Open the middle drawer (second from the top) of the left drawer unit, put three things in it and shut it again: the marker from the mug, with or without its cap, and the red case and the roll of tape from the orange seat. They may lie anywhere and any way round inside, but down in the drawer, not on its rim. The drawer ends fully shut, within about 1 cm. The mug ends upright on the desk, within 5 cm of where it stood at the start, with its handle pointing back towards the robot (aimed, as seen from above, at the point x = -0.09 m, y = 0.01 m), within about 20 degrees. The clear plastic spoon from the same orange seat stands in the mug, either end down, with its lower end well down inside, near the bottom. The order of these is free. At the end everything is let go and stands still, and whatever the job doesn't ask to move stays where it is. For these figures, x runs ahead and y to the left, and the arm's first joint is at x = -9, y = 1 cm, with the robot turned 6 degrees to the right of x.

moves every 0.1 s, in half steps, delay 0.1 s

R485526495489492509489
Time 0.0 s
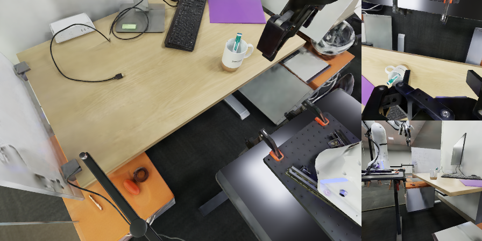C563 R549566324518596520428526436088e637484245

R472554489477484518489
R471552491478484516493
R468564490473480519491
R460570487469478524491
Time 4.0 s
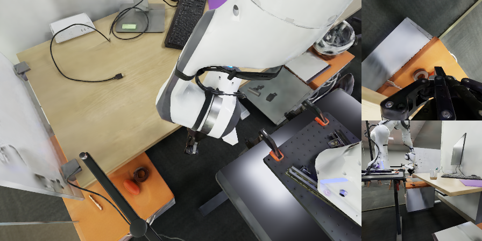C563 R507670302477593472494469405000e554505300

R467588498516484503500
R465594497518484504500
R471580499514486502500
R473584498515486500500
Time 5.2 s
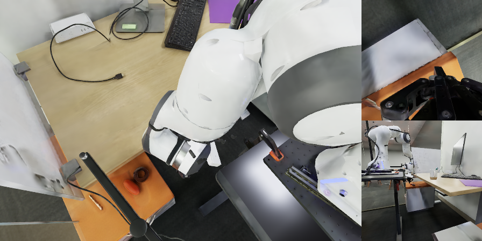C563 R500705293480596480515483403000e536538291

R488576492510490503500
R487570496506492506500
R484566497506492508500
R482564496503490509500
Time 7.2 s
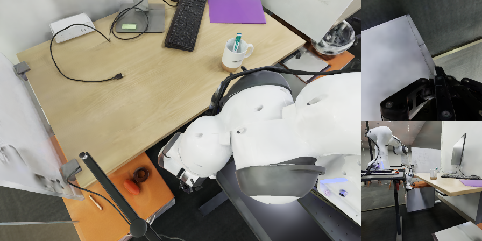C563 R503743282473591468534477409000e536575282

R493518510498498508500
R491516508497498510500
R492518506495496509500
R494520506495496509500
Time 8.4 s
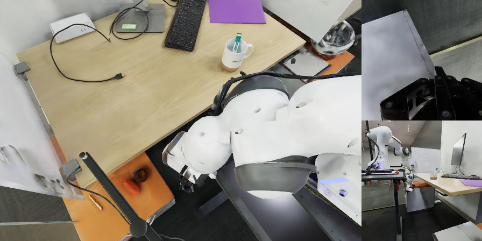C563 R503747282469588464537476410000e537580285

hold
hold
R500500494
R500500494
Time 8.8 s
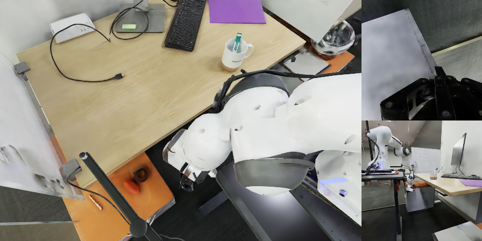C563 R502748283468587463537476410000e538580286

R499498496
hold
hold
hold
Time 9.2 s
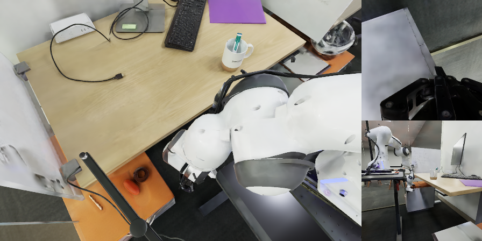C563 R502748282468587463537476410000e538581286

R488506505
R475512507
R462518507
R460522506499500496500
R473522504498500493500
R477520499500500494500
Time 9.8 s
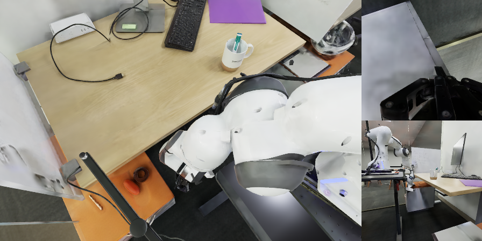C563 R496748282466586463538476410000e538583286

R481518494500500494500
R482516490501498492500
R487514489501498492500
R489512488502498492500
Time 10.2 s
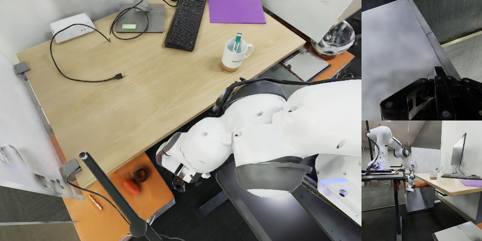C563 R492750282466586462538476411000e539585285

R490510486502500492500
R492510487502500492500
R488508484501500492500
R488506484500500494500
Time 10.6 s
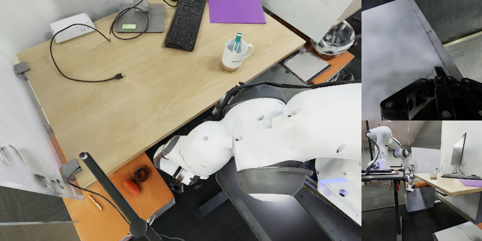C563 R491750281466587463538477410000e540586284

R488504484
R488502484
R488502484
R488502484
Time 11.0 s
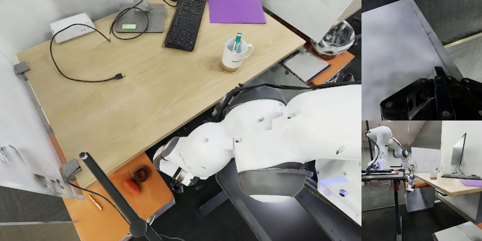C563 R491751282467587464538477410000e540587284

R488502484
R488500484
R488500484
R488500484
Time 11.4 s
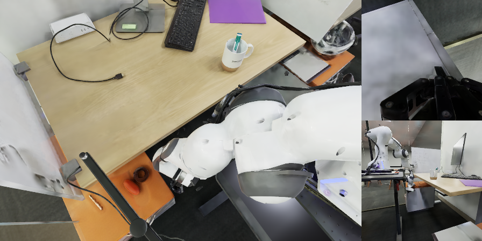C563 R491751282468588464537477410000e540587283

R488498484
R488498486
R488498486
R488496486
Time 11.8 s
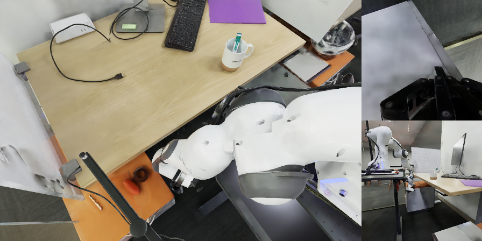C563 R491751281469588464537476410000e540587283

R489496488
R489496488
R491496489
R491496489
R491496489
R491496489
R491496489
R491496489
R491496489
R491496489
R491496489
R497498482
R505498477
R513498466
R517498459
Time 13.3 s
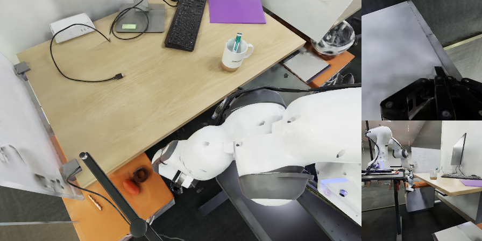C563 R491752280469588464537476410000e540588282

R527496450
R534494448
R546490437
R558490424
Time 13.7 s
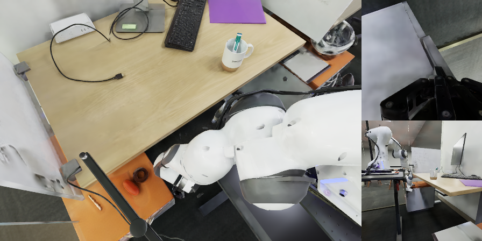C563 R494753275469588464536476410000e540588280

R566486414
R571484409
R571480409
R571476411e490460427
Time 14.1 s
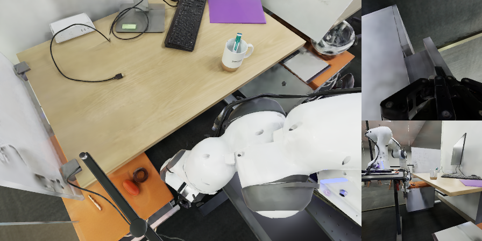C563 R501754265468588464535476410000e540588277

R568474413e493460416
R567474415499494502500
R564474420499494502500
R554474431e504464415
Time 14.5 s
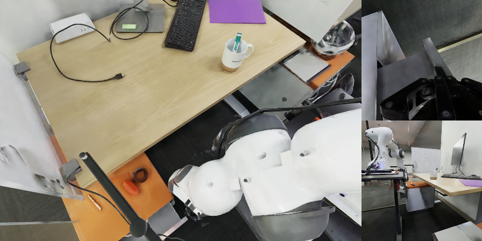C563 R510754253469588463535475410000e541586267

R542472446e506466422
R534472460
R526472471
R519472479
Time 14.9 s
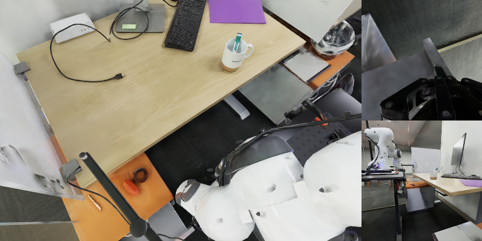C563 R517755243470588462538475411000e542586257

R513472487e504470455
R511472491e506470456
R511472491
R513472487
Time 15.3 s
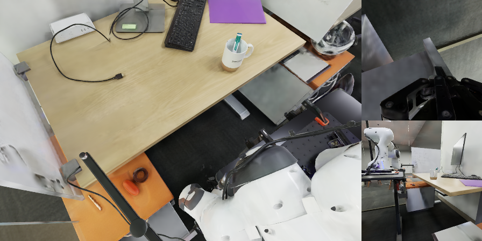C563 R519755240469587462538475411000e544585252

R512472489
R506472496
R501472498e499472477
R499472504e499472479
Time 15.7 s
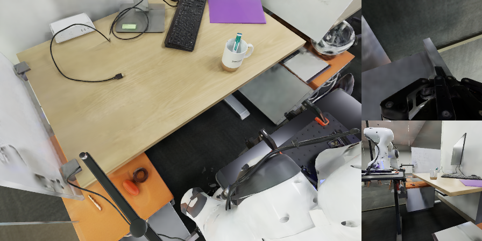C563 R521755238470588462538475411000e545585249

R499472504
R499472504
R497472503
R498474506
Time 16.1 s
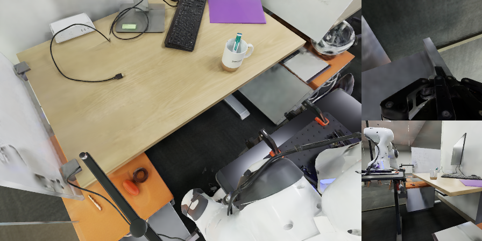C563 R521754238469587462538475411000e546585247

R499480504
R503486505
R505494504
R511502506
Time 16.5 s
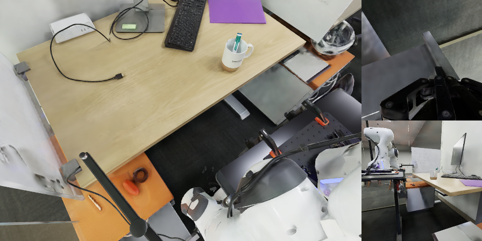C563 R519750238468587462537475411000e545581246

R516510509
R516514509
R516514509
R512514508
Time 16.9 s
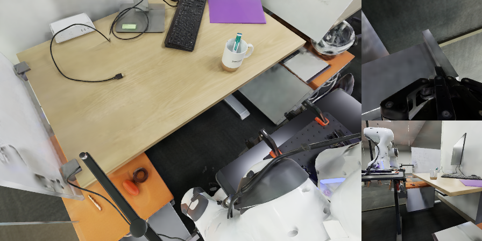C563 R520749237468587462537475411000e545580246

R508512507
R502512507
R498510508
R494508506
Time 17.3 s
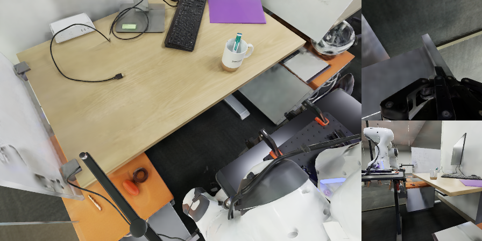C563 R522750238469587462537474411000e545581246

R492506506
R492504506
R494502506
R496500507
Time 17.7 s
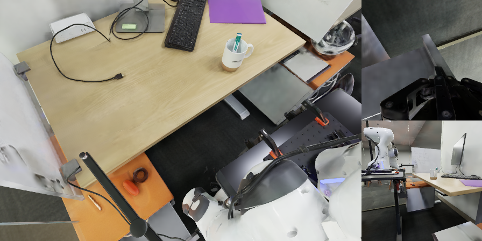C563 R521751238468587462537475411000e545582246

R498500506
R501500504
hold
hold
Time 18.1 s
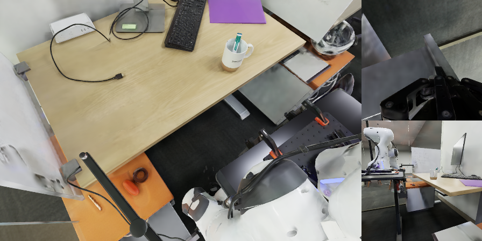C563 R521751238468587463537475411000e545582246

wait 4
R506496527501506496500
R513494557502514494500
R513494559500514494500
R494494572501526492500
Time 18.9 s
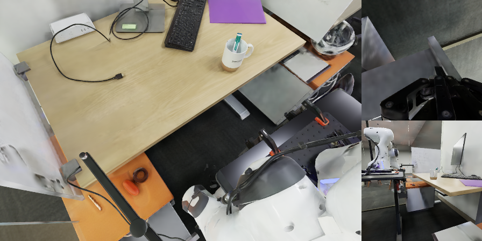C563 R522752242469588465534476409000e544582248

R474494576499534489500
R472494562499532489500
R463494564498536487500
R458494566496540486500e483494553
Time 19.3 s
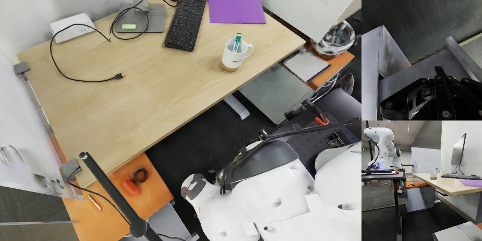C563 R519752254468590470521476405000e542582255

R463494555496534486500e485496548
R461492561496538486500
R462490566494542486500
R468490553494536487500
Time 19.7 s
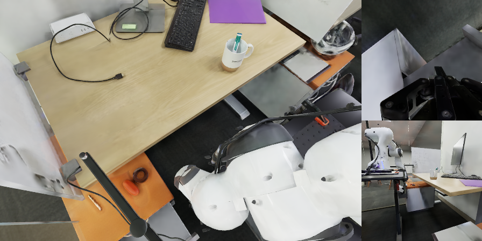C563 R514752264468592476502476403000e540582262

R468482555492538487500
R466476560490540486500
R470476547492534487500
R468460555492540487500
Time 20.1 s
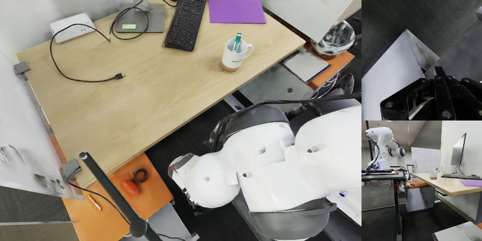C563 R510751275470593480483474405000e538581271

R470446560490544484500
R476422562489550482500
R480402563490552480500
R492376558488552479500
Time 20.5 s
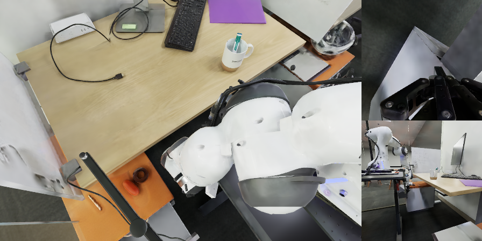C563 R505745286473595484462474411000e536577281

R504358552486552479500
R519342544483546482500e496342578
R527334540482542486500e508332580
R538330538480532489500
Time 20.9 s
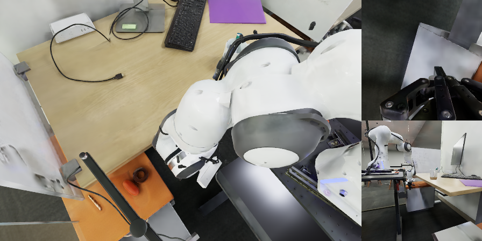C563 R503729298478597487439476424000e535562295

R544328533480526491500
R548328534480516498500
R550328539480510502500e568326575
R555332545483502507500e577326554
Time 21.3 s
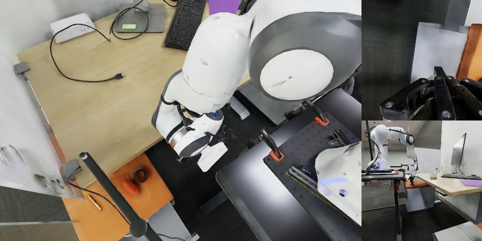C563 R506708308479596483431473433000e540542309

R556336541484498512500
R557340537487490515500
R560342536488484517500
R560348542492476518500
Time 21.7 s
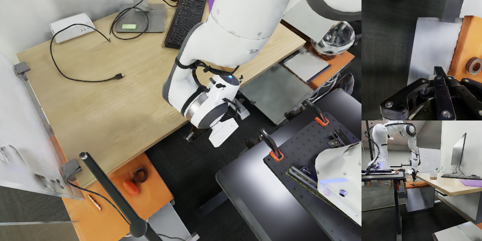C563 R512687321474594480436467431000e551522318

R562352549493472521500
R564358554498466520514
R564362554500462519509
R563372554505456518512
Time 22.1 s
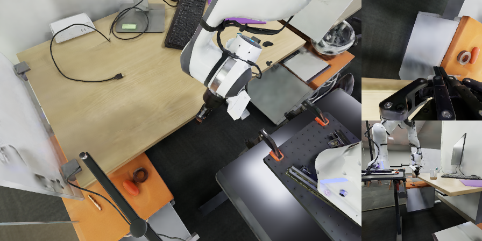C563 R519669336468592477451463421008e565506320

R559380551505452516500
R556392547506450513511
R555400545508450509506
R551410544510450507510
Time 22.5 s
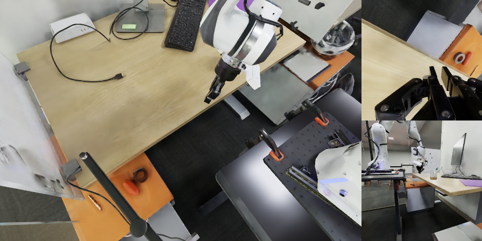C563 R527654351467591476475468409019e576495318

R549416543511450504505
R547426538510452501508
R543432537509454499505
R529448520504466499500
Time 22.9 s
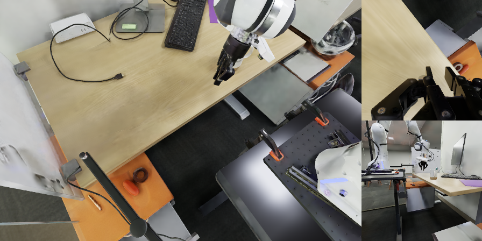C563 R534643364472594479500478403029e583489316

R526452523506466496505
R529456528508462494505
R522464517504470493500
R524462523504468493500
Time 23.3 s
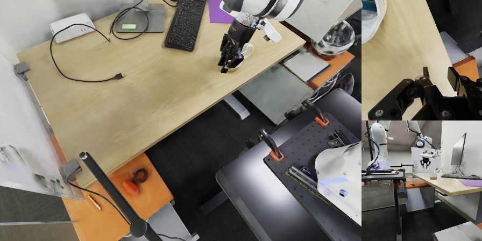C563 R539637373477596482517486403036e586487315

R526460529507464490500
R522466517505470491500
R522464524507468490500
R524462529508464488500
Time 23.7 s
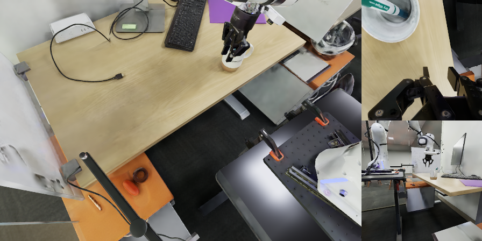C563 R543633382483598487533493406036e588486315

R518470514506472489500
R518470516506474489500
R517472514504474487500
R518474514504474487500
